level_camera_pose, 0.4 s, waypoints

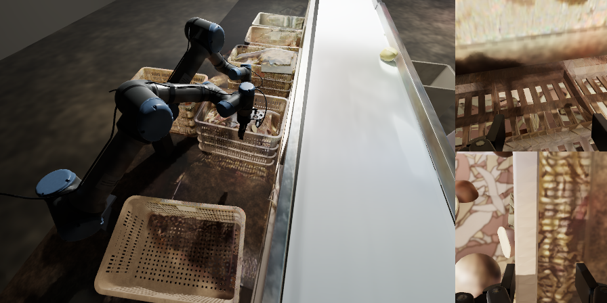R 84 864 794, 0 100 1, -28 1 -96, 51. L 143 1022 1176, 6 88 -48, 94 -22 -27, 70. Camera 1122, 0 79 61, 100 0 0
R521716449500600501472501404051 L536755544506588452594478473070

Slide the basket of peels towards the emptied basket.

R521716446500600501471500404050 L535756542506587452594478473070
